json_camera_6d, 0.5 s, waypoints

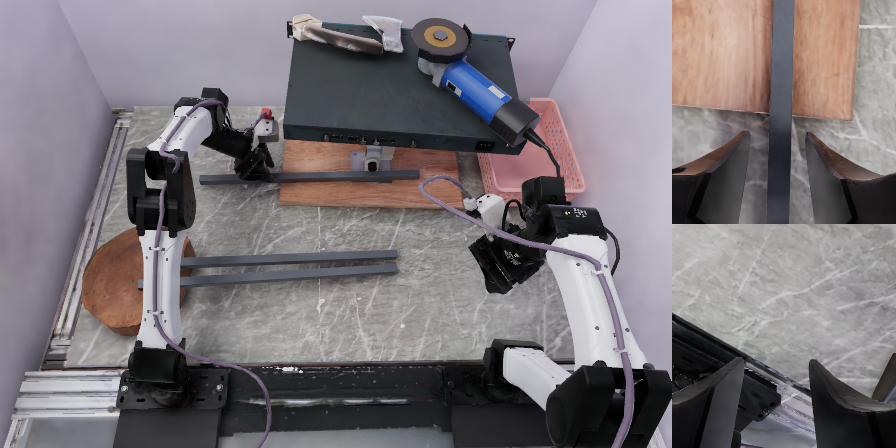R 303 100 893, -22 27 94, 80 -50 33, 49. L -156 -128 1134, 80 28 53, 5 84 -53, 42. Camera 958, 2 -52 -85
{"right": {"position": [0.303, 0.100, 0.893], "rotation": [-0.562, -0.820, 0.109, 0.798, -0.503, 0.332], "gripper": 0.049}, "left": {"position": [-0.156, -0.128, 1.134], "rotation": [0.599, -0.454, -0.659, 0.054, 0.844, -0.533], "gripper": 0.042}}

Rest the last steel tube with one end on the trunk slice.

{"right": {"position": [0.303, 0.100, 0.893], "rotation": [-0.562, -0.821, 0.104, 0.796, -0.503, 0.337], "gripper": 0.048}, "left": {"position": [-0.157, -0.111, 1.151], "rotation": [0.605, -0.475, -0.639, 0.031, 0.816, -0.578], "gripper": 0.043}}
